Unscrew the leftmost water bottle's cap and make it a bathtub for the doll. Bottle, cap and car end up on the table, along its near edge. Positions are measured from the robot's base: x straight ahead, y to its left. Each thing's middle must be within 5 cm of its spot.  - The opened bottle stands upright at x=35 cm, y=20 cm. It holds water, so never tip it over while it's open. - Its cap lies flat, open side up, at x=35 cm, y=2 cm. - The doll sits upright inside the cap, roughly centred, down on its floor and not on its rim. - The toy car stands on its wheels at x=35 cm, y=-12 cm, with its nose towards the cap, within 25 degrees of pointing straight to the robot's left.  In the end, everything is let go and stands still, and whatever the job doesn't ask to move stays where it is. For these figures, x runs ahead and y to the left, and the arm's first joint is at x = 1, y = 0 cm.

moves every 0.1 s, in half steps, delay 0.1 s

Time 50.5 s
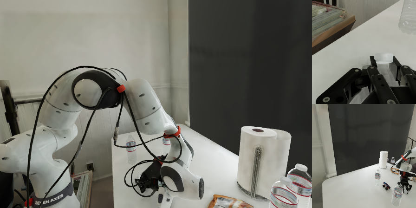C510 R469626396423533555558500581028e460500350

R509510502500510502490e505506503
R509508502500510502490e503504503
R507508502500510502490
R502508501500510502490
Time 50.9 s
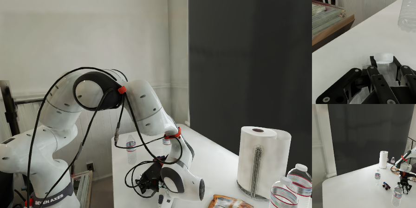C510 R470626396424533555559501581028e461500350

R502506501500510502490
R502506501502508501490
R502506501502508501490
R502506501502508501490
R502506501502508501490
R502506501502508501490
R502506501499508496490
R502506501496508493490
R502506501496508493490
R500504500497508495490
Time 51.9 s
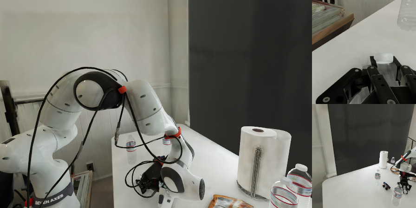C510 R470627396424534555559501581028e461500351

R498502500497508497490
R498502500497508497490
R498502499497508497519
R498502499499506496519
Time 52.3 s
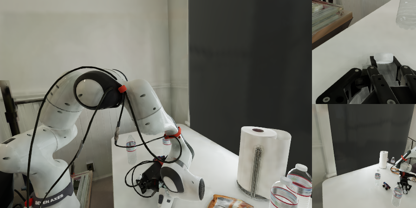C510 R470627396425535556560501580028e460500351

R498502499499502496519
R498500500500500498511
R499492502500500498500
R500482502500498498500
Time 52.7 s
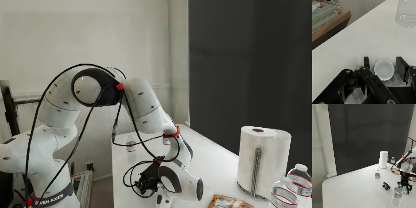C510 R470627396427537557562501578047e459498351

R501462498493496489500
R504440493489492482500
R505418488483488473500
R504404483477484465500
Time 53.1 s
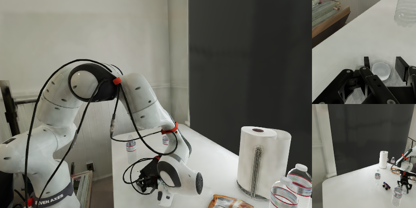C510 R472623396430545555561498579047e453492354

R501400477470480462500
R497400470466480461500
R494404468466480461500
R492410469466482463500
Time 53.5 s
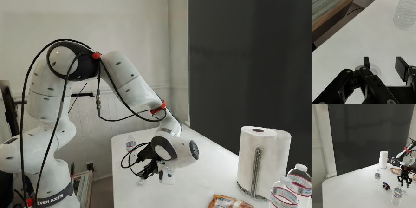C510 R476610395438565543554496584047e437478358

R491428471470486472500
R487446474474490480500
R486470479481494490500
R487488483487496497500
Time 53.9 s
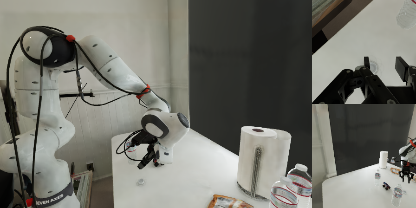C510 R476602393446577534549496587047e423471360

R490498484490496500500
R492500485491496504500
R495500487491496504500
R495498489491496504500
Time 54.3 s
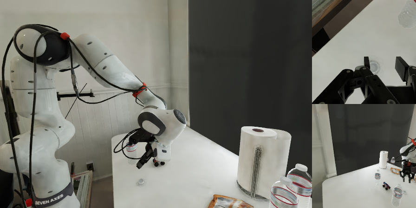C510 R475601392448579532549496587047e420469360

R496496493493498504500
R499494494
R501494496
R503492495
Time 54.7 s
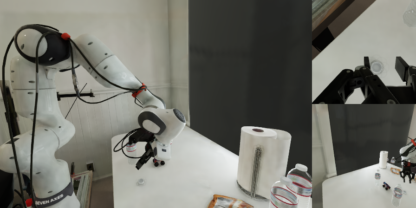C510 R474601391447579529547500588047e420469361

R503492497
R502492500
R500494502
hold
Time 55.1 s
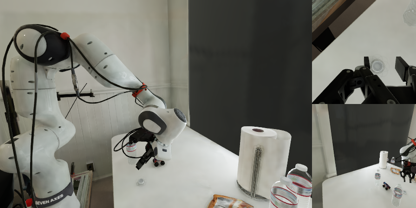C510 R475601391446579529548500588047e420469360

hold
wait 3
R509506494501498498500e506502499
R531514476501492489500e512504497
R567524448504484476500e522508490
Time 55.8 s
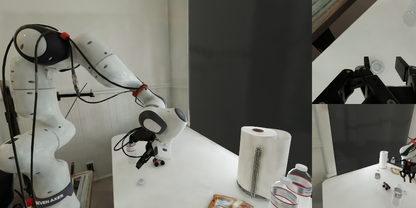C510 R475600390446579528547501588047e420469360

R610538413506474459500e533512485
R645550379506464449500e546516478
R665554352504456441500e555522474
R675552333500446440500e563526470
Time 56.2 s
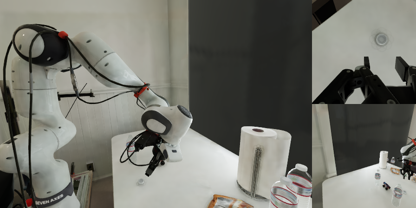C510 R490603378459588523536493593047e422470358

R676546320493440440500e564528468
R667538318488438443500e562530468
R651530327486438450500e556530470
R629522346483442457500e550528471
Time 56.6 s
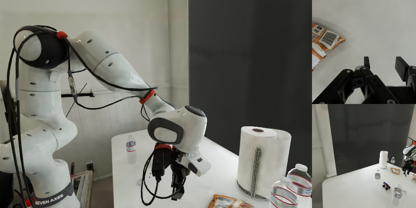C510 R514607351483598511507490599047e428473354

R603516375484450467500e542524477
R573514414488462476500e533520484
R546514452492474485500e525514492
R527514477496482491500
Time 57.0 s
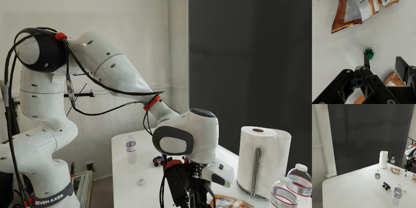C510 R527608333497600501486498599047e433476350

R518514489497488495500
R515512492499490494500
R513512493499492494500
R513512493499492496500
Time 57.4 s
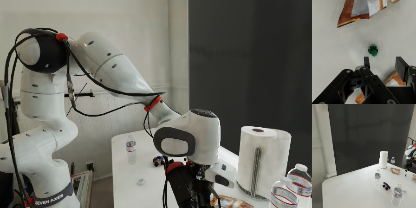C510 R529608332498600500483499599047e434476350

R507512494499494496500
R505510497
R504506501
hold
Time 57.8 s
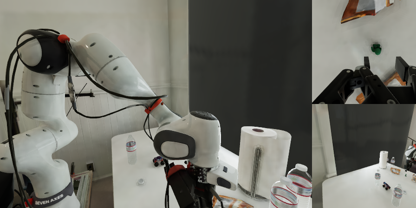C510 R530610330500600500480500598047e435477350

R499498504
R499496502
hold
hold
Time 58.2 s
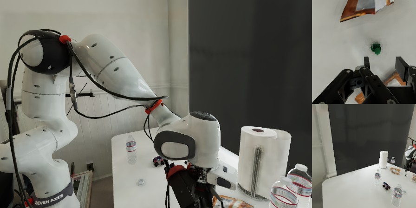C510 R531610331500600500479501598047e435477350

hold
R499496502
R499496502
R499496502
R499496502
R499496502
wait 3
R496502501
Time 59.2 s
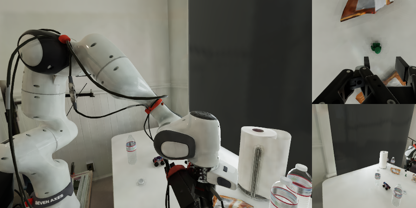C510 R531610331500600500480500598047e436478350

R496502501
R496502501
R498530500e517510496
R500584500500496502500e549532490
R500612500500494502500e565544486
R504600499e559542487
R508570500
R512534499
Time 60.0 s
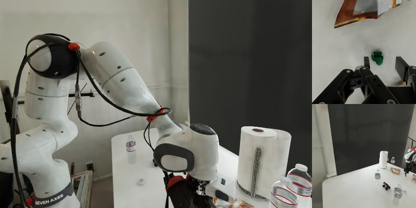C510 R529621331499600500478500598047e440480349

R516510498
R516502498
R516504498
R512506499
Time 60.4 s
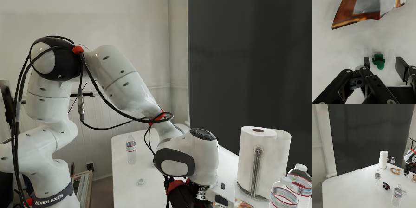C510 R530623331499600500478500597047e442482349

R508508500
R506508500
R504508501
R502504501
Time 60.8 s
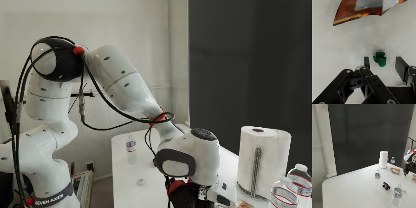C510 R531623331500600500477500597047e443482349

hold
hold
hold
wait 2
R498498499500500500460
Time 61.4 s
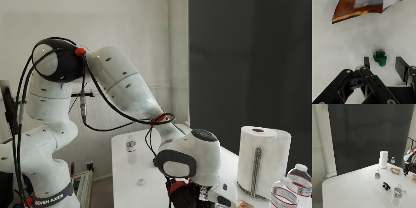C510 R531624331500600500477500597047e443483349

R498498499500500500460
R498498499500500500460
R498498500500500500467
R498498500500500500477
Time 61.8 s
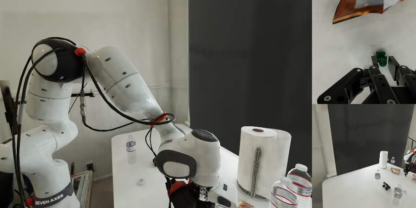C510 R531624331500600500478500597019e443482348

R498496500500500500486
R498486500500500500487
R498476500500500500487
R491454506
R485434514
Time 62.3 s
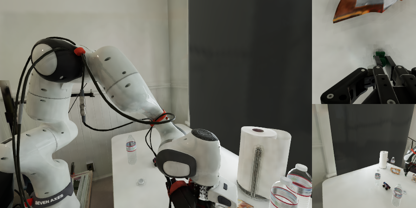C510 R532622331501600500477500597014e442481349

R459436535
R435446555
R426462560
R416476568499504504490
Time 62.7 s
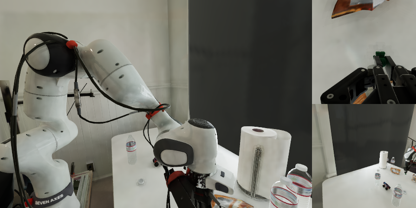C510 R530615334502600500476500597014e437478350

R411484574499506504490
R410488578499506502490
R430490557498506500490
R432488556498506499490
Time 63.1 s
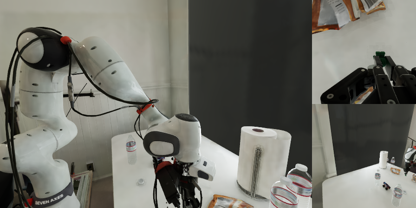C510 R519614346499600501475499597014e430474354

R432488556498508499490
R424488566498508499490
R439490552498506499490
R435488555498506499490
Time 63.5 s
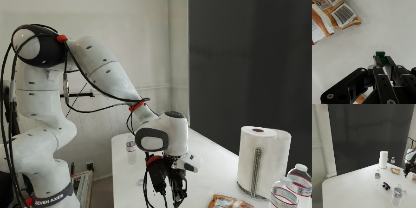C510 R512614353499600501476498597014e425471356

R433488556497506497490
R426488566497508497490
R441488552497508497490
R437488555498506499490
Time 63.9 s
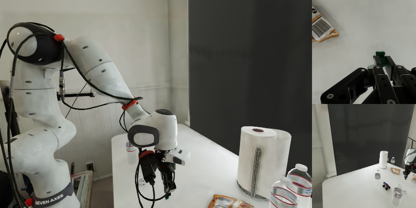C510 R505613362499600501476499597014e419469358

R435488555498506499490
R428488565498506499490
R441490552497508497490
R439488554499508496490
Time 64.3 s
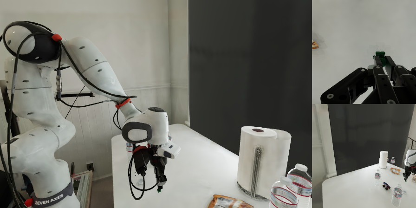C510 R496613371498600500476499597014e413467360

R435488555499508496490
R428488565499508496490
R443488551499506496490
R439488554499506496490
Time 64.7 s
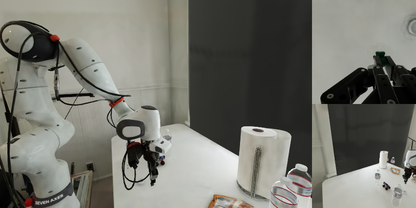C510 R489613378498600500477499597014e408466362

R437488555499508496490
R434488560499508496490
R446490547499508496490
R450496541499506496490
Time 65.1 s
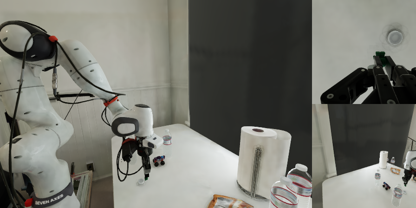C510 R482612387498600500477499597014e402466364

R457502533499506496490
R461508532499506496490
R469506524499506496490
R477510516500508498490
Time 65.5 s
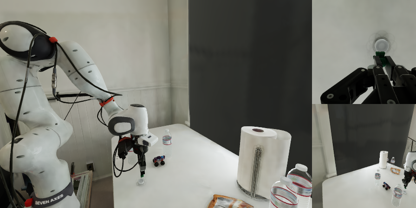C510 R476613393499600500477500597014e399466364

R486514510500508498490
R489518507500506498490
R491522506500506498490
R491524506
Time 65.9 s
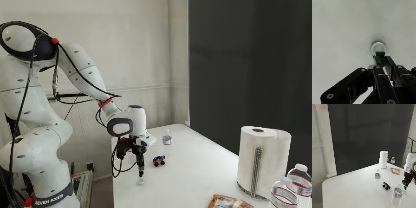C510 R475615393499600500478500597014e400466365

R493524504
R495524503
R496520501
R496514501
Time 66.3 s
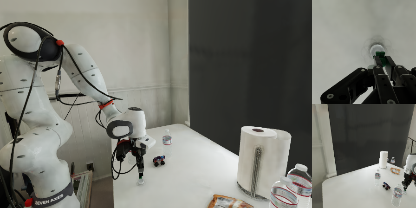C510 R474618394499600501478499598014e403466365

R498510499
R498506499
R500504498
R500504498
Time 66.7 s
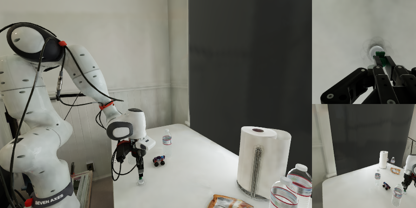C510 R474618394499600501479499598014e404466366

R498502499
R498502499
hold
hold
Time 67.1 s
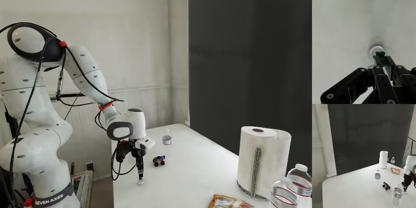C510 R474619394500600499480501598014e404466366

hold
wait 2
R501502498
R503506497
R503506495
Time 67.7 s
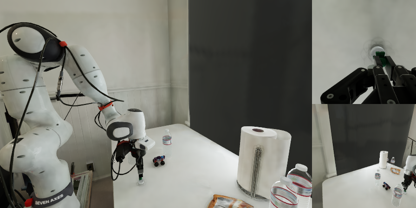C510 R474619394500600499480501598014e405466366

R503506495
R503504497
R503502497
hold
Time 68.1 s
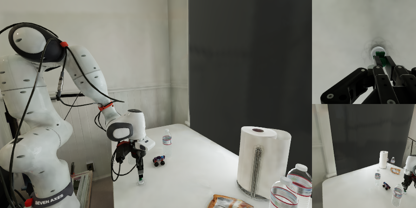C510 R474620394500600499480501598014e405466366

hold
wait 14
R500506500
R498512500
R500512500
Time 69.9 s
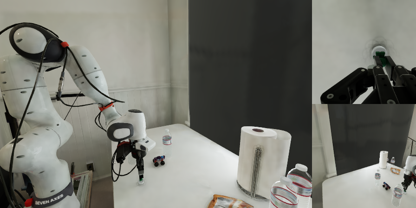C510 R474620393500600499480501598014e406466366

R500516502
R500518502
R500514502
R500510502
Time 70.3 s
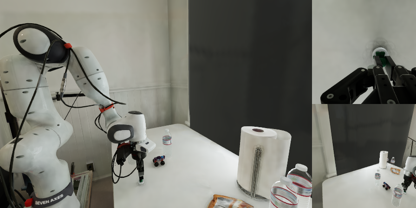C510 R474622393500600499479501598014e408467366

R501504504
hold
hold
hold
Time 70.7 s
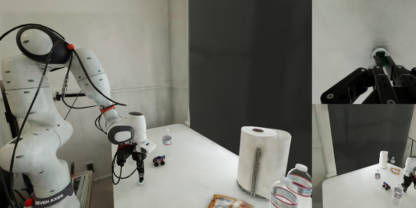C510 R474623393500600499479500598014e410467366

hold
hold
hold
hold
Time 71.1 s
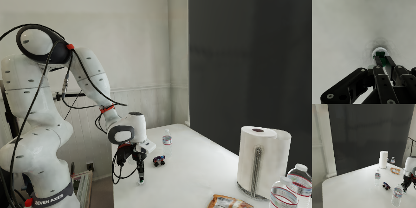C510 R475623393500600499480501598014e410467366

R498500500500500500539
R498500500500500500539
R498500500500500500537
R498498500500500500528
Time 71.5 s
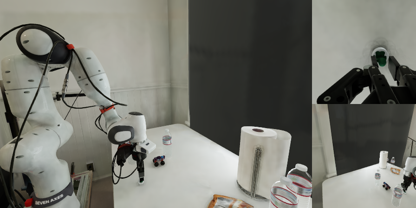C510 R475623393500600499480501598034e410467366

R498488500500500500518
R498478500500500500509
R499452502
R499426502
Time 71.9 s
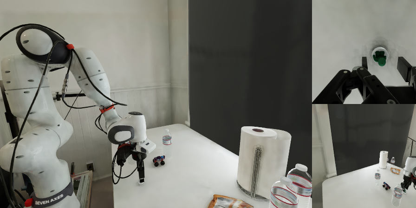C510 R475622394501600500481501598053e408467366

R507416521
R516416539500494502500
R528436561502492501500
R533460576503492503500
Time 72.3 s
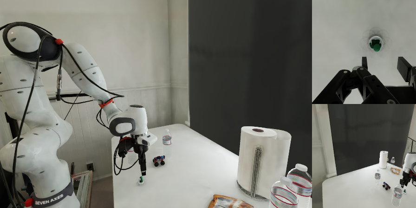C510 R479612397503600499480502598053e402466366

R534480578501494506500
R539494583502496508500
R544502586500496508500
R545506583500494508500
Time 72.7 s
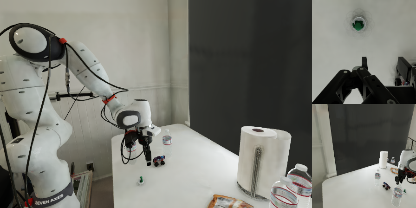C510 R485609408504600500477501597053e405467367

R548508585498494509500
R547508581498496509500
R543506574498496509500
R533506560498498509500
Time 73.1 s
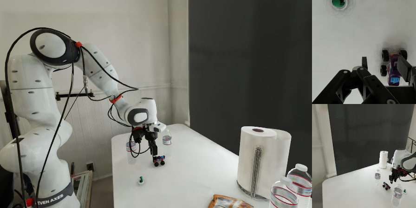C510 R492609418504600501475500597053e414468369

R526510547498498509500
R520514538498498507500
R514516532496498507500
R509516527496498507500
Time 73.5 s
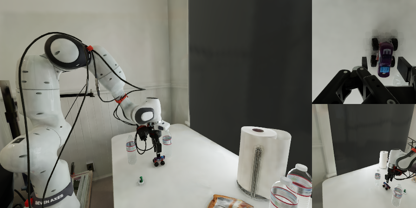C510 R497610425503600502474499597053e421471370

R508512523496498507500
R504510517495498505500
R503512512495498505500
R500516506495498505500
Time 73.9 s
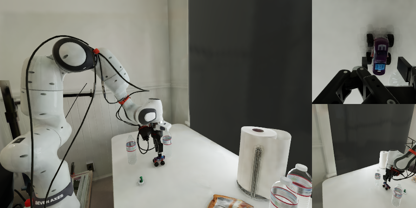C510 R499612429502600501473499596053e426473372

R499516502497498505500
R498512500
R498508500
hold
